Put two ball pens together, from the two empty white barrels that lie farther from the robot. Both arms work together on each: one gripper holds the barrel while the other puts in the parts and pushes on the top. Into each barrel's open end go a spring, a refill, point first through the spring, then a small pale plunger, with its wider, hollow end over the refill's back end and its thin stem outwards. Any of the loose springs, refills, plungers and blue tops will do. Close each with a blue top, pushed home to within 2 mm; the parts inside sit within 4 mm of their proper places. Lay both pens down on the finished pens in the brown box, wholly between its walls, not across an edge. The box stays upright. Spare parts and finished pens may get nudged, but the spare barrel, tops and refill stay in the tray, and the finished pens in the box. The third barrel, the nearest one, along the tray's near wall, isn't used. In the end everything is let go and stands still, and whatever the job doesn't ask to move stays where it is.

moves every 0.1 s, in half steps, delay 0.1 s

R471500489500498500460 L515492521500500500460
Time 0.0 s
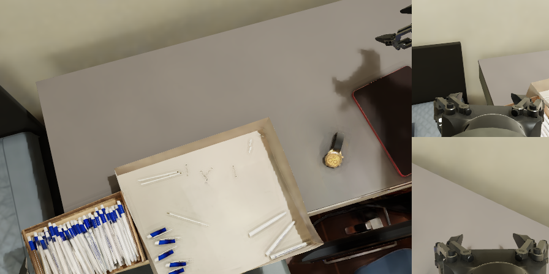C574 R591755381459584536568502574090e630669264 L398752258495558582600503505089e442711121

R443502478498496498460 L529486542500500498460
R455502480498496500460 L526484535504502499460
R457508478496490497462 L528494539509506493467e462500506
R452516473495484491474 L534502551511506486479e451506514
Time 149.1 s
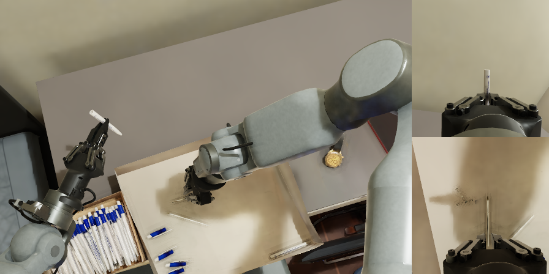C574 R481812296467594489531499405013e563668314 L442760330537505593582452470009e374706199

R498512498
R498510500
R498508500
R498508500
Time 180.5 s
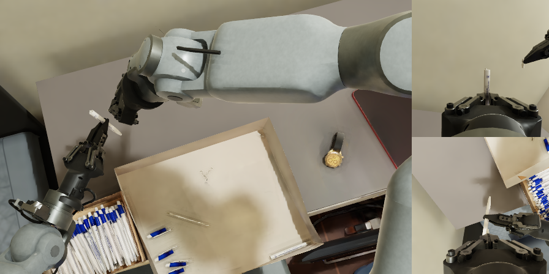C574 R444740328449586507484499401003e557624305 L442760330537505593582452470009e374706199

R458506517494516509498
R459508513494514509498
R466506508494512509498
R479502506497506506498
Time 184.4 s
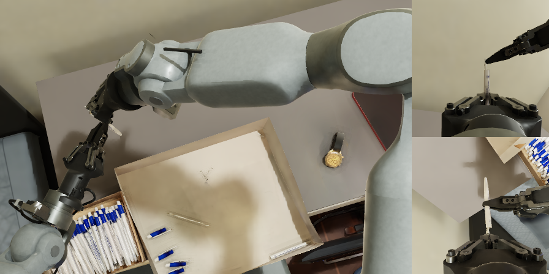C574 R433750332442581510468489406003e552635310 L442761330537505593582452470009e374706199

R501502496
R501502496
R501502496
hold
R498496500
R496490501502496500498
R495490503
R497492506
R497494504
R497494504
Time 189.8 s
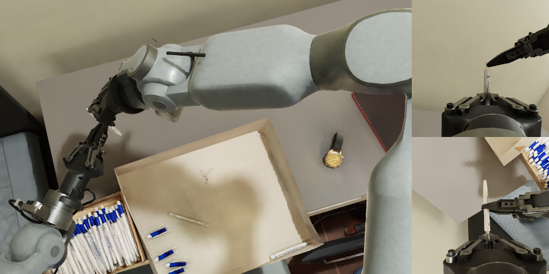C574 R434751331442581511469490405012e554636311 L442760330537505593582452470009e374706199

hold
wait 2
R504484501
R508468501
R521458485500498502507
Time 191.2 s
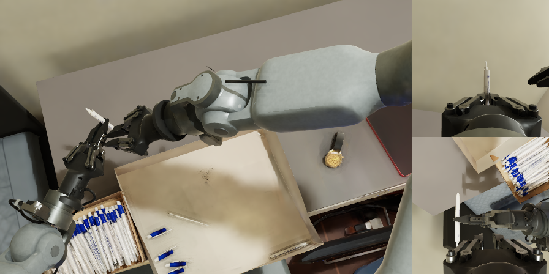C574 R446748311425566497489482402019e575641309 L442760330537505593582452470009e374706199

R521528459499490508500
R521532449500486510500
R531546436499486508500
R520530457499492504500
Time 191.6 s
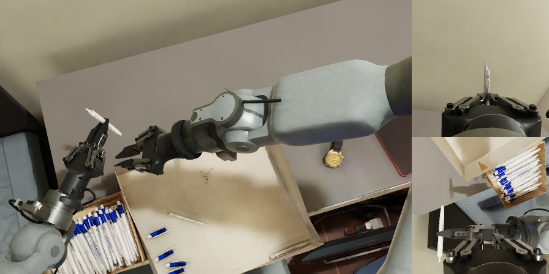C574 R450754301421560491498483402019e579646309 L442760330537505593582452470009e374706199

R520532457502492502500
R519534450506486503500
R527548438504486501500
R517530460502492500500e504522503
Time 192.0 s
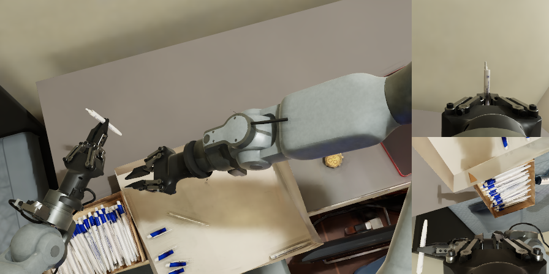C574 R454761293420559487506486401019e580650309 L442760330537505593582452470009e374706199

R518534456503490496500
R518540454507486495500
R520548441507484495500
R513532458505490497500
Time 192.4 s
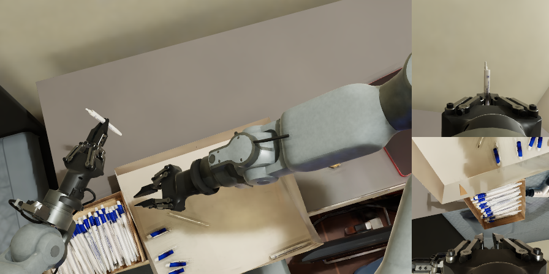C574 R458769284423562483514490402019e578654310 L442760330537505593582452470009e374706199

R515534458505490493500
R516544454510488488500
R520554443511484486500
R511534457506488491500
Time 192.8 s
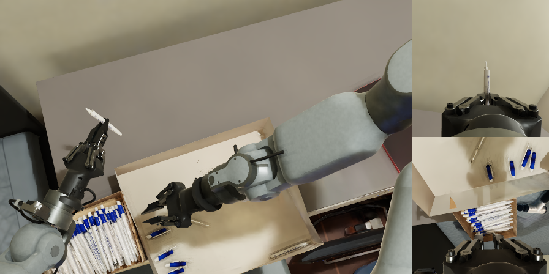C574 R461777276429568481521496402019e572655312 L442760330537505593582452470009e374706199

R513538462506488487500
R515550460509486481500
R514550454509484481500
R514552456510484479500
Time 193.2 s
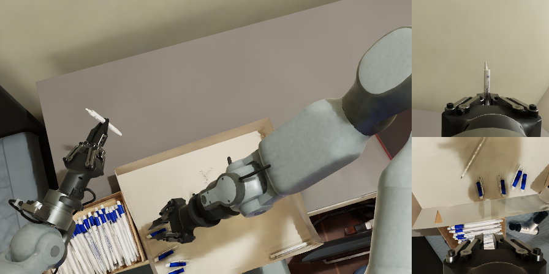C574 R464786270439577480529499404019e562657314 L442760330537505593582452470009e374706199

R513558460512484476500
R505542468509488481500
R500536476507488483500
R503540484507488481500
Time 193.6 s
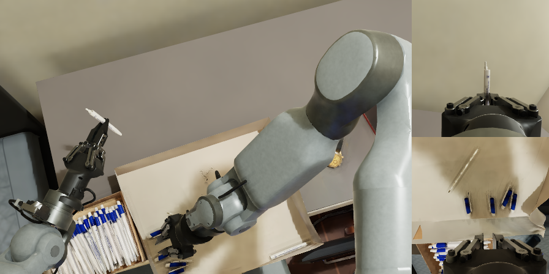C574 R468797264454587482537500407019e549660315 L442760330537505593582452470009e374706199

R498536486507490483500
R496526485506492489500e476528498
R496520489503494492500e496534499
R497518493501498494500
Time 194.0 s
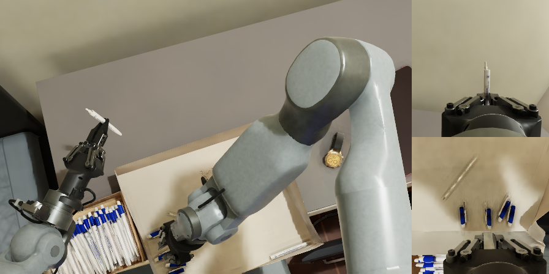C574 R468803262464592483542500409019e542663315 L442760330537505593582452470009e374706199

R496516497501498494500
R496516497
R496514497503498496500e510530500
R501514496503498496500e514534500
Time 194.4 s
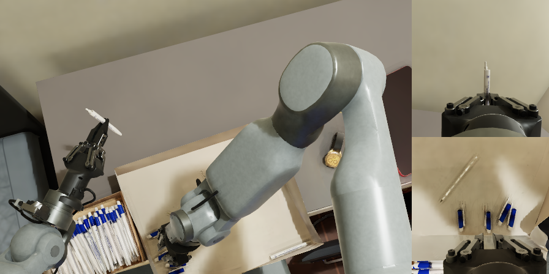C574 R468806262468593484543500410019e541667315 L442760330537505593582452470009e374706199

R497512493498498498500
R498508500
R496504501
Re508512499
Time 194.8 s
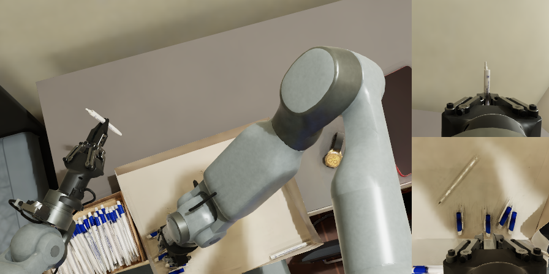C574 R468808262469594483544499410019e542670315 L442760330537505593582452470009e374706199

Re508510499
hold
hold
hold
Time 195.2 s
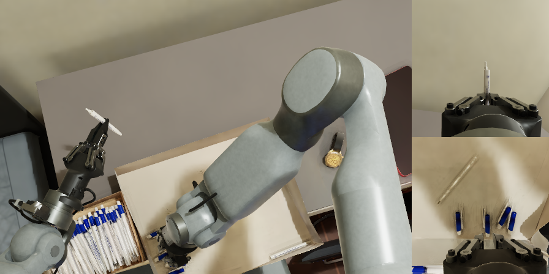C574 R468808261469594483544499410019e542672314 L442760330537505593582452470009e374706199

R496510499
R492518497
R493520495
R495514495
R498512498e509526497
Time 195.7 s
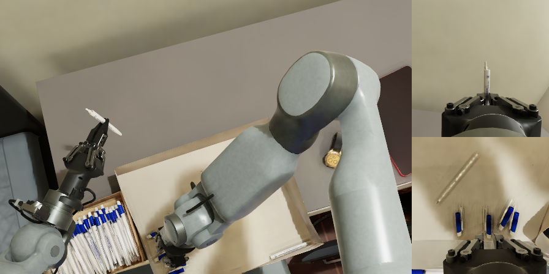C574 R467811261469594483544499410019e541674314 L442760330537505593582452470009e374706199

R500514498e513528498
R501516496
R500512498
R500510498
